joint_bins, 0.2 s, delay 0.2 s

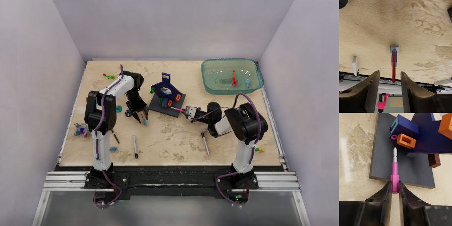R joints 21 112 32 63 -42 -44, 360 -66 45, 43 88 -22, 82 -27 51, 12. L joints -17 123 96 -75 11 -46, 305 153 57, -26 -13 -96, 50 -87 -2, 34. Camera -155 12 954, 48 0 -87, 0 -100 0

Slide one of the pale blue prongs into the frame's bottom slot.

128 128 128 128 128 128 0 128 128 125 131 128 128 89
